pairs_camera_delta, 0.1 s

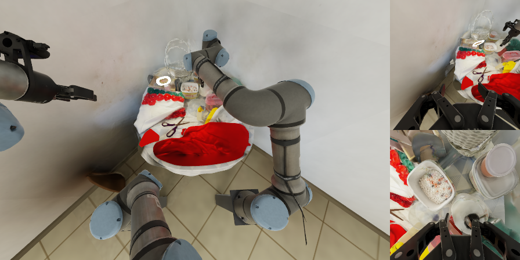R 69 -339 890, -2 46 89, 64 -68 37, 50. L -389 -110 418, -4 -5 100, 100 -1 3, 87. Camera 762, 3 -46 -89

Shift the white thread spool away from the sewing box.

R: position x=+0 y=-6 z=-12 rotation rx=+0.0 ry=+0.0 rz=+0.1 grip=-1
